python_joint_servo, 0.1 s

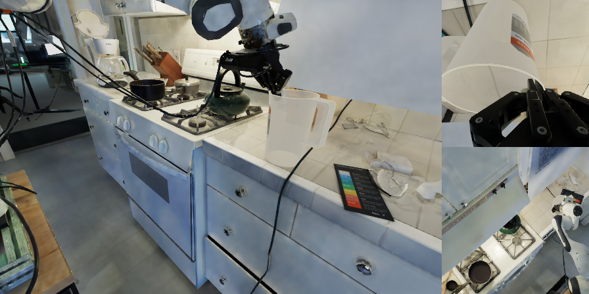R joints -26 36 -9 -73 20 136 -33, 723 -440 190, 46 -14 -87, 18 98 -6, 7. Camera 143 -756 354, 65 60 -47, 69 -73 2
arm.servo_j([-0.460, 0.635, -0.162, -1.277, 0.341, 2.380, -0.572])
arm.gripper.move(0.007)

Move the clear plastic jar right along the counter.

arm.servo_j([-0.477, 0.654, -0.142, -1.258, 0.374, 2.391, -0.587])
arm.gripper.move(0.000)
